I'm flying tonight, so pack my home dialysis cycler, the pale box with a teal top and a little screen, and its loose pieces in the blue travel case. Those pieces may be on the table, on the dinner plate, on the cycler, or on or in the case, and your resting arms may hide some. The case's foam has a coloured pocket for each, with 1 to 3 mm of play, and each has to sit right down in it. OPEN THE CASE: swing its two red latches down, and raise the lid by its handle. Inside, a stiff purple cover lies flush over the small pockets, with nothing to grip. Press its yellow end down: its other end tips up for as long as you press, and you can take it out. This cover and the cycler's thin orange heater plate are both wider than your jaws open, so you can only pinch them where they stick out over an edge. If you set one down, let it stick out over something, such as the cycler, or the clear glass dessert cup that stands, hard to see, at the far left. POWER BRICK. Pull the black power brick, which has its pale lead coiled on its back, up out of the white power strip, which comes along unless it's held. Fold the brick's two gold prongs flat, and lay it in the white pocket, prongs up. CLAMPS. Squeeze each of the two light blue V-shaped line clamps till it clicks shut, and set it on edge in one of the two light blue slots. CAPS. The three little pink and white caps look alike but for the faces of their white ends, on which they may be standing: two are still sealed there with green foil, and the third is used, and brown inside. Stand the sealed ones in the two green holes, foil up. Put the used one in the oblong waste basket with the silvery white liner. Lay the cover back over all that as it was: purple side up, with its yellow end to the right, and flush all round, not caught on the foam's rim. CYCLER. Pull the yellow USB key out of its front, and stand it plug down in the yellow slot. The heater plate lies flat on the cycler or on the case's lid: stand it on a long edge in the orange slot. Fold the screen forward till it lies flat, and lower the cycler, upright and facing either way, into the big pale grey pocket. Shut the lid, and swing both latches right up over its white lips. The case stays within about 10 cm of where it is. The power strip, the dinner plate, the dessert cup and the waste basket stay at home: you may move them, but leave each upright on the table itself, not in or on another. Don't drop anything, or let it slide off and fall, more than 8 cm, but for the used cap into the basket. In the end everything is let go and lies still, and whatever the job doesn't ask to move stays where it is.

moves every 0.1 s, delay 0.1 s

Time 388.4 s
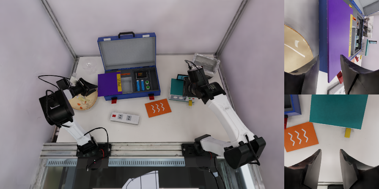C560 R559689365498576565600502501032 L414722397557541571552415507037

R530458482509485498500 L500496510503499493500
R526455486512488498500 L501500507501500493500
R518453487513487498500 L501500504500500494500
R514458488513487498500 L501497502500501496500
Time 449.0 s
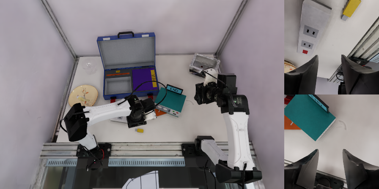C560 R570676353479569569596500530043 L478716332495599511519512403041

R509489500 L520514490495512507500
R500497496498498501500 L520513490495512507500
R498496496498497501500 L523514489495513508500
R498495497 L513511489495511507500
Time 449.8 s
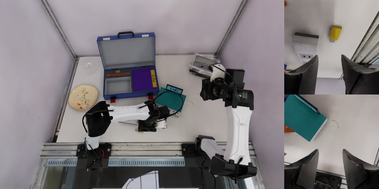C560 R575673354483571569597501524043 L491725329488599506499505400041

R498497498 L501505490496507507500
R498498499 L501503490497506507500
R499500499 L501502491497506506500
L501502491497506507500
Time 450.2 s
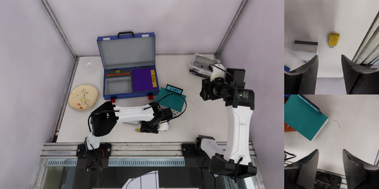C560 R575672354481571568597501525043 L493728328485599504493503400041

L499502492497505506500
L497500493497504506500
L495498493498503505500
L494497494498502504500
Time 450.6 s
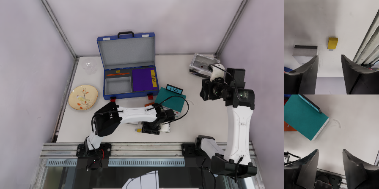C560 R575672354481571568597501526043 L495729327483598503490502400041

L494497494498502504500
L494497494498502504500
L495497494499501504500
L496498496499501503500
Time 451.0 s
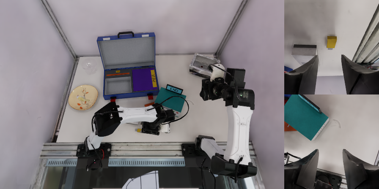C560 R575672354481571568597501526043 L494729326481598503489501401041

L498500498
hold
hold
hold
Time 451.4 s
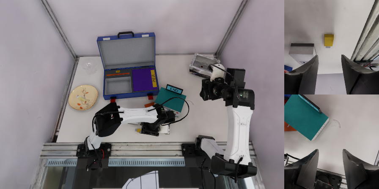C560 R575672354481571568597501526043 L494729325479598502488499401041

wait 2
L502507500500503499500
L503513500500505499500
L503514500500505499500
L502518500500505500500
L500519499501505500500
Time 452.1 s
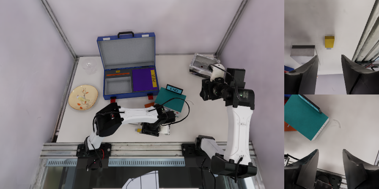C560 R575672354481571568597501526043 L494730326479598502485499401041

L498520499501504501500
L497517500501503501500
L498516501
L498516501
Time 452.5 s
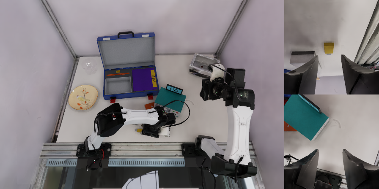C560 R575672354481571568597501526043 L495733325479598502482499402041

L497517501
L496517501
L496514501
L496510501
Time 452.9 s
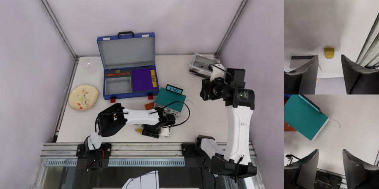C560 R575672354481571568597501526043 L495736325479598502482499402041

L497508501
L496507500
L496507500
L496507500
